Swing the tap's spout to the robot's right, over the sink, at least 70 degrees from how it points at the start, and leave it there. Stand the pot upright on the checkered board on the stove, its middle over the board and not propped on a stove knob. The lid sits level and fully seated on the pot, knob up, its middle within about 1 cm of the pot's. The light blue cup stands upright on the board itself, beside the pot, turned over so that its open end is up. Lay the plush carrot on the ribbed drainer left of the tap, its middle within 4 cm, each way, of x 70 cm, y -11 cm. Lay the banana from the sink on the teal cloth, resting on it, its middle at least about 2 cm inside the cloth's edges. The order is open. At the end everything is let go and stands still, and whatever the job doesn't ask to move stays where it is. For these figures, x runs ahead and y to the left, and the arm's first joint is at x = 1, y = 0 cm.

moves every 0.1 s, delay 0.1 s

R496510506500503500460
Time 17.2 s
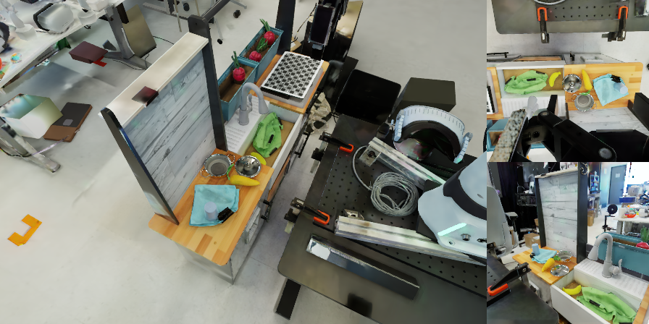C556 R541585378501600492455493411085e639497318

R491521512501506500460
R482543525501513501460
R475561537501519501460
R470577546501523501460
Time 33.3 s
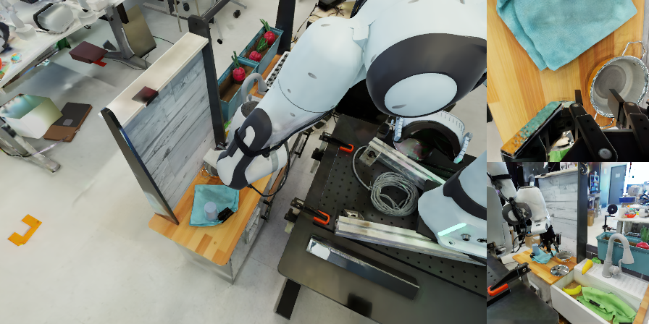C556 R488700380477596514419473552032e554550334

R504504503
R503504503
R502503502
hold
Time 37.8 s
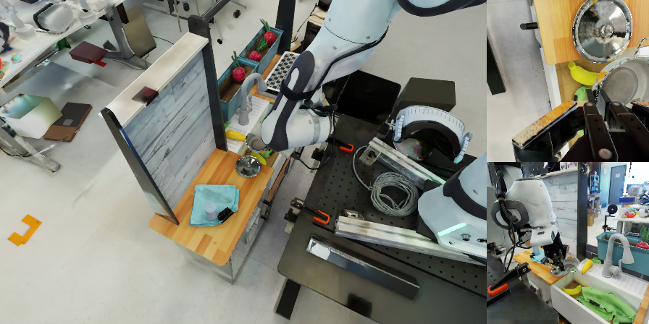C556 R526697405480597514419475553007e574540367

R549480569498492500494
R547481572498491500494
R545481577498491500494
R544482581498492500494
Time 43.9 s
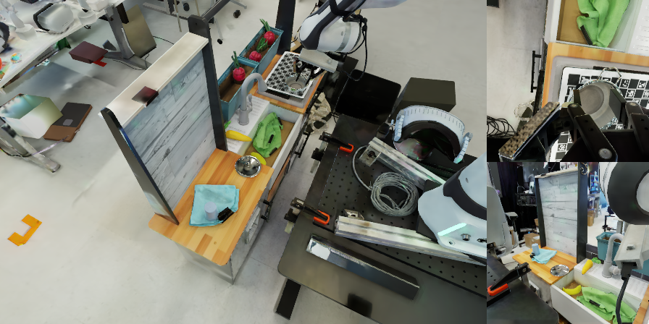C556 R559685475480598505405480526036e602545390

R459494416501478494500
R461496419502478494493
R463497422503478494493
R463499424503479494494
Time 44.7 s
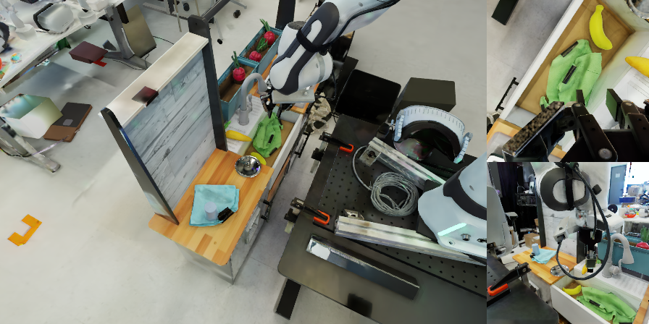C556 R527688428490599498403489480029e583537374

R464506432503481495500
R465512434503481495500
R466519437503480495500
R473530447503482495500
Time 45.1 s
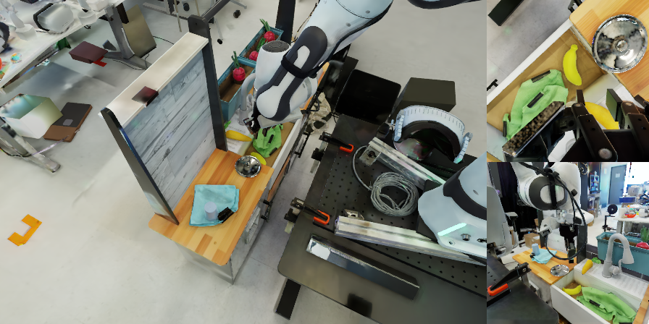C556 R514691406494600497409493459029e574537365

R478540457503484495500
R484539474503488496500
R488535487503492498500
R493524499503496499500
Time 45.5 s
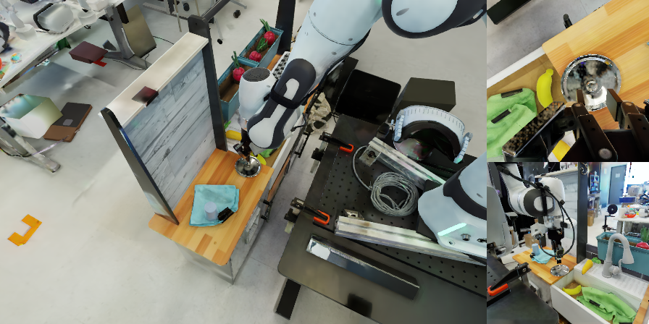C556 R507700390500600496418498443029e567542359

R496513506503498500500
R498506508
R498502507
R498501505
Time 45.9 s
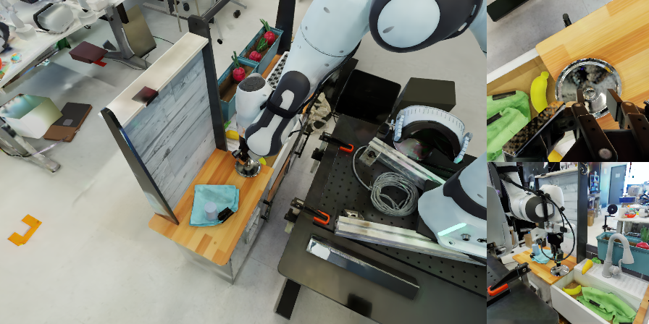C556 R506704389501600497419499441029e564547358

R499501504
R499501503
R500502502
hold
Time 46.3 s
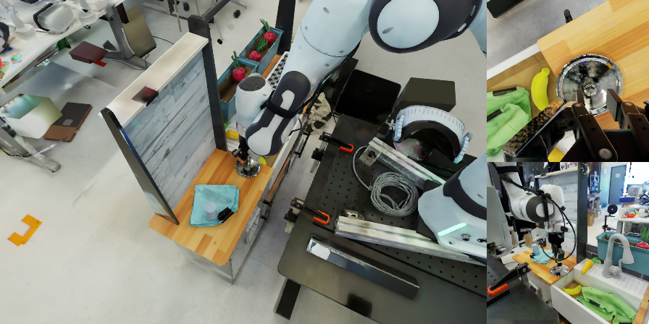C556 R506704391500600499420499440029e564547358

hold
hold
hold
hold
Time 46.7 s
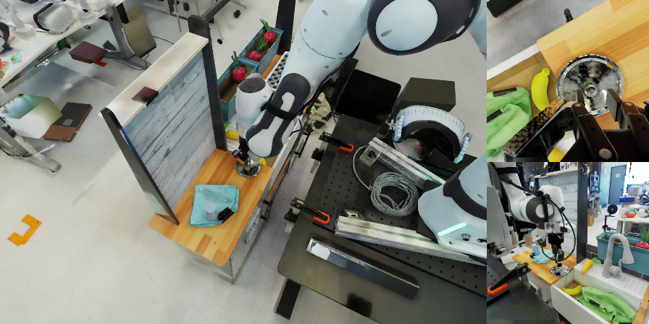C556 R506704390500600499420500441029e564547358

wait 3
R499507500
R498514501
R498519502
R497522502
R497518502
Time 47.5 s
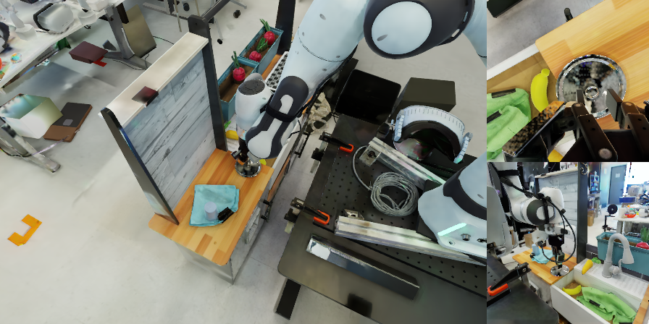C556 R506707391500600499419500441029e563549358

R497514502
R497508502
R497504502
R497502502
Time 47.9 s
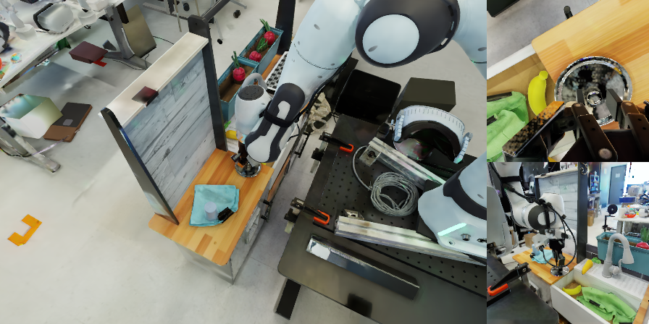C556 R505711391500600499419500441029e562553359

R498501501
hold
hold
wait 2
R500501500500500500472
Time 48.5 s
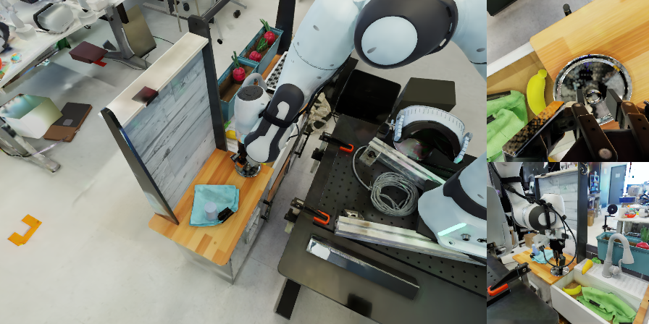C556 R505711391500600499419500441029e562554359

R500501500500500500472
R500500500500500500474
R500500500500500500483
R500500500500500500483
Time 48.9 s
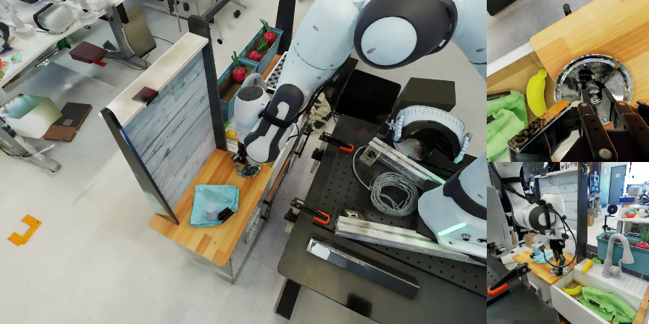C556 R505712391500600499419500441017e562553359

R500500500500500500483
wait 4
R501488501
R502475502
R511458513499498500490
R521442524499495500490
R540442541498491498490
R556447553497487497490
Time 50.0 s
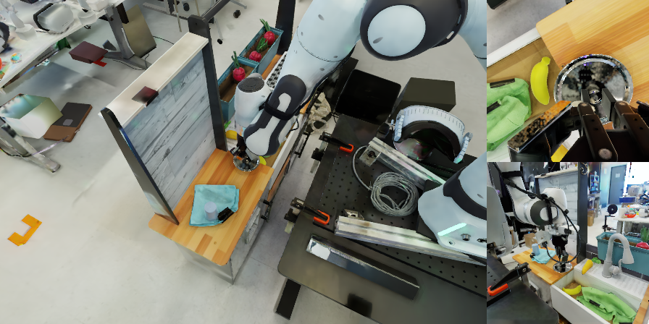C556 R505703398498600501421499439017e566548362

R566457562497485496490
R567465564496484497490
R563471562496483497490
R557474560495483498490
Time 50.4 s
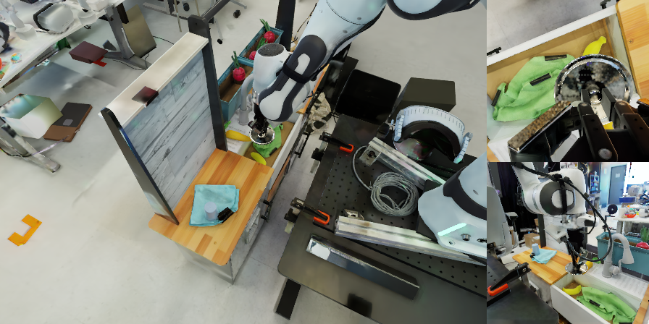C556 R521694419500600501428501431017e575541369

R551475561495482498490
R546476564496482498490
R541477569496482498490
R538479572496482498490
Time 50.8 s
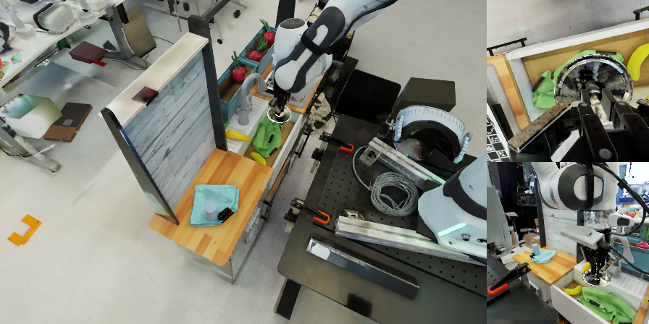C556 R537689440502600500439501421017e587540379

R530484576496483499490
R524490580496483499490
R515496576496484499490
R508500573496485500490
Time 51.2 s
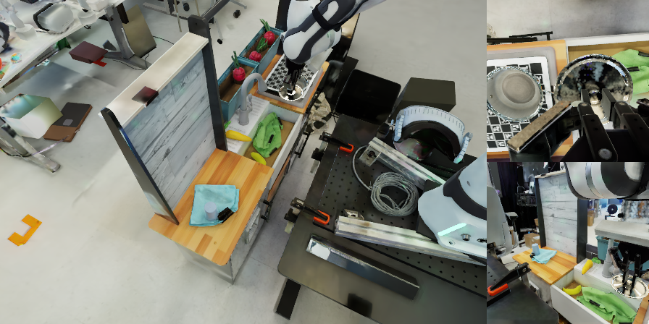C556 R549683464504600499452501412017e595543386

R500503557497487500490
R496503545497489500490
R494503527497493500490
R493502514497495501490
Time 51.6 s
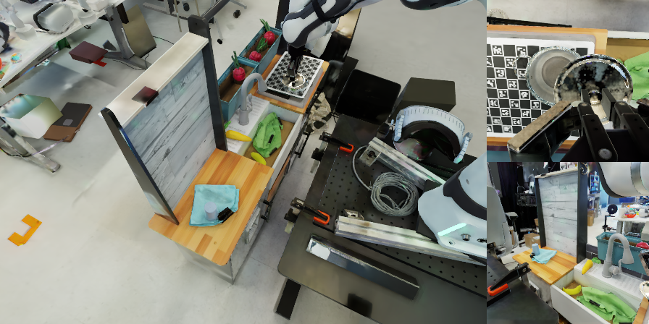C556 R552683480505600499461501408017e597554392

R494500506498496501490
R496498502498497501490
R497496500498497500490
R498495500498497500490
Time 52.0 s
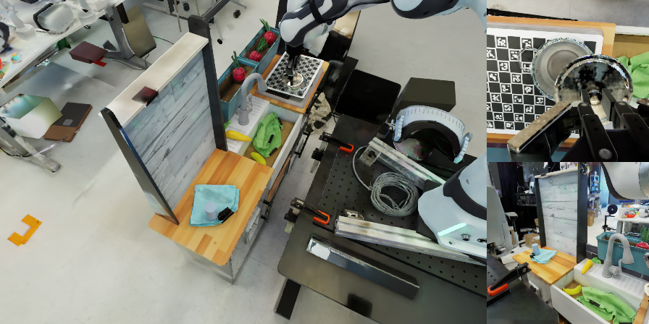C556 R551684483505600499463501407017e597558393

R498496500498498500490
R500498500
R500500500
hold
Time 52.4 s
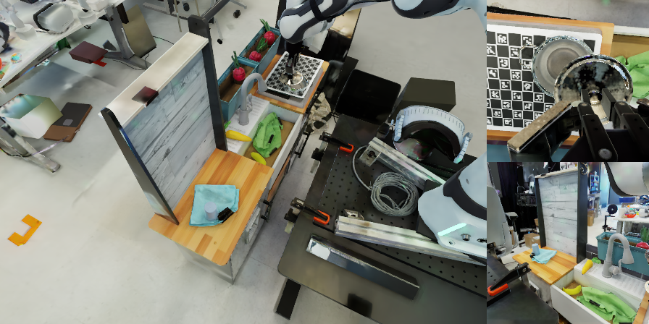C556 R550683483505600497464499407017e597559394

hold
hold
hold
hold
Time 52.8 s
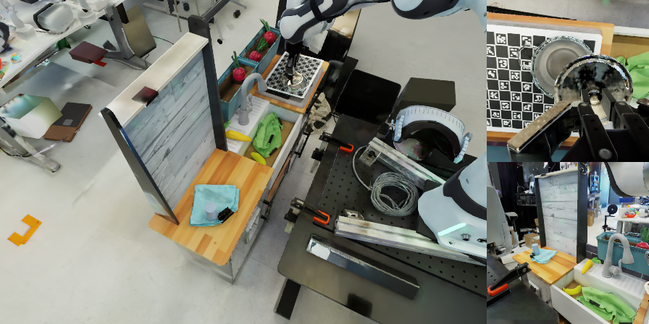C556 R551683483505600497464499407017e597559394

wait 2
R511507508
R522515516
R528523520
R529529522
R520524516
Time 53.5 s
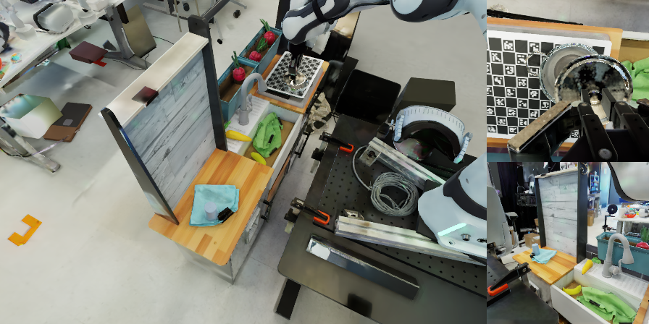C556 R557687487505600496464498407017e599563395

R509516511
R501508507
R497502504
R497500503
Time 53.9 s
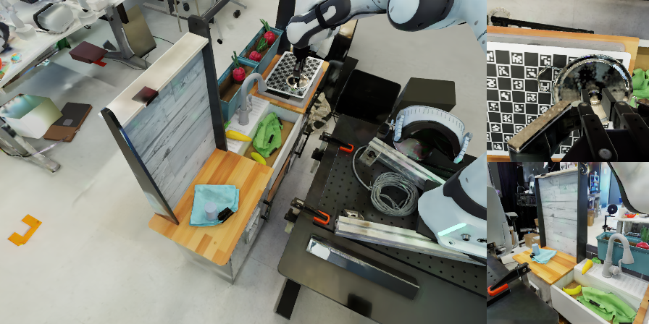C556 R560692489505600496464498407017e601568397

R497500502
R498501501
R499502500
R500503500
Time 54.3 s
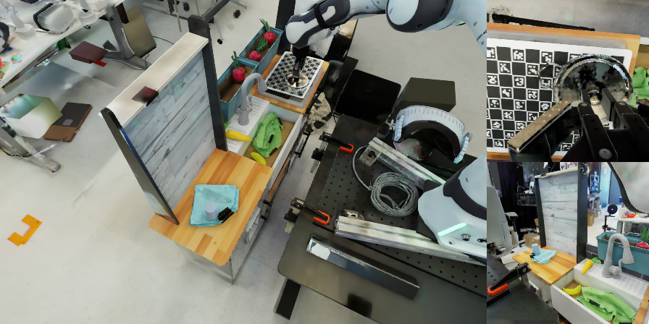C556 R559692489505600497464499407017e600568397

R501504501
R501505501
R501505501
R501504501
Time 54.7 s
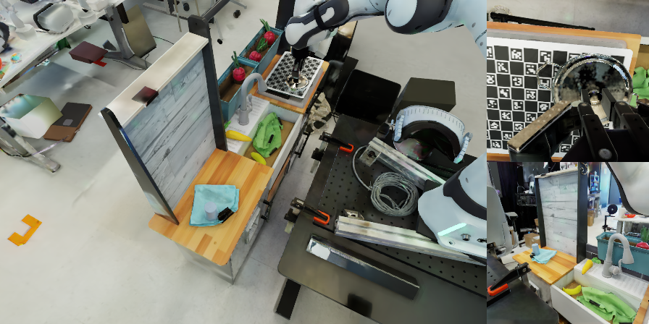C556 R559693489505600497464499407017e600569397

R501502501
R501500501500500500522
R501500501500500500522
R502500501500500500522
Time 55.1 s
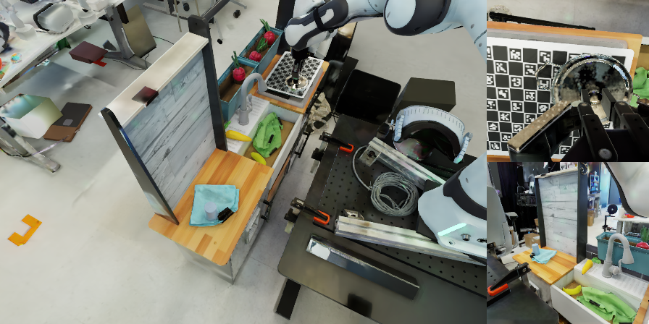C556 R559693489505600497464499407026e600570397

R501500501500500500512
hold
hold
hold
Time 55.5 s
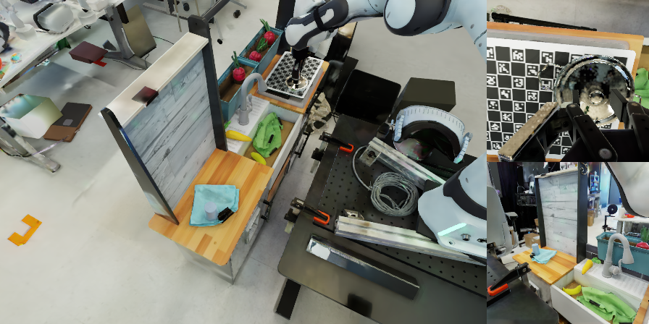C556 R559693490505600497465499406038e600570397

hold
hold
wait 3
R501489497498504500500
R501477494496507499500
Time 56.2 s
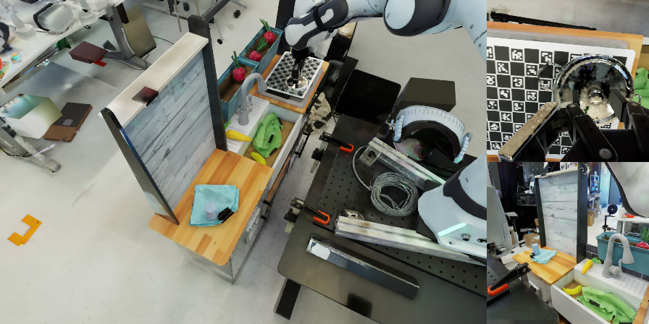C556 R559693489505600496464498407038e600570397

R498460481491515498538
R494446469487523496538
R484450448484528495536
R475460431483530494526
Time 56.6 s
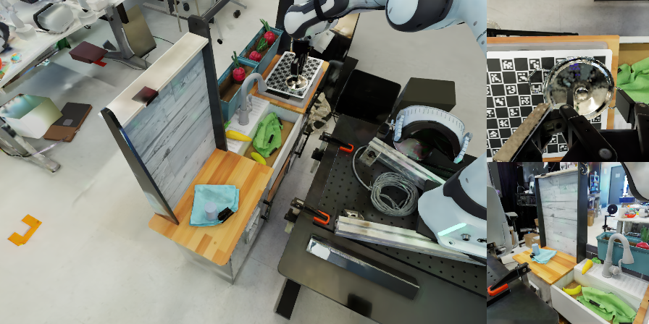C556 R557685485505599486452490413055e599566396

R470475417482531493517
R469487407482531492508
R471491403481532492500
R473490403481532492500
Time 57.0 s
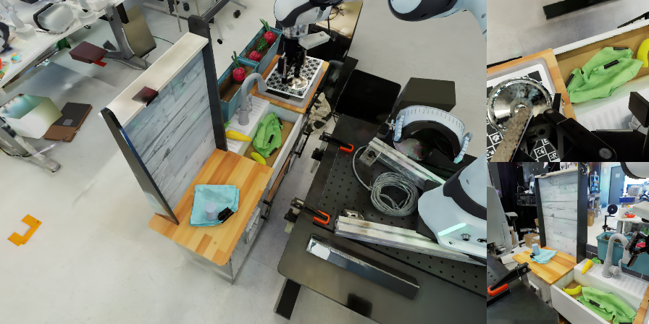C556 R546679464502594467429478433077e595559393

R474488403481532492500
R474487404482532492500
R473488404482532492500
R472490404482531492500
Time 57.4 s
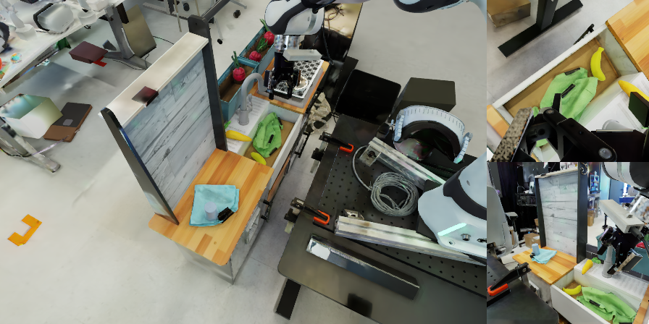C556 R532678436492585448410471467077e592552389

R471494406482531492500
R470499409483531491500
R469504411484532490500
R468507412484532490500
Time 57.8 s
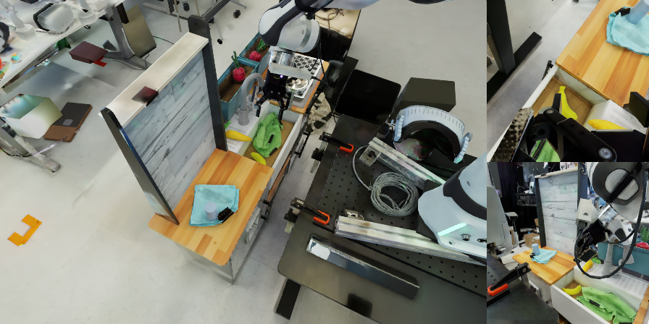C556 R521678413480574436404471496077e590548386

R467509412484531490500
R467510413483531490500
R468511415483531489500
R468513416483531489500
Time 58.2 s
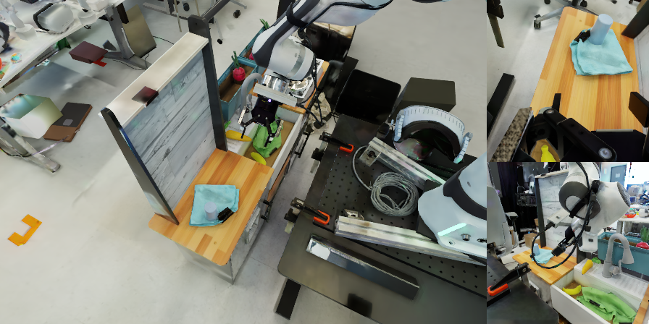C556 R506682389463563431407478530077e587548384

R466517417483529489500
R465521417484527489500
R465527427487521490500
R466531436491515491500
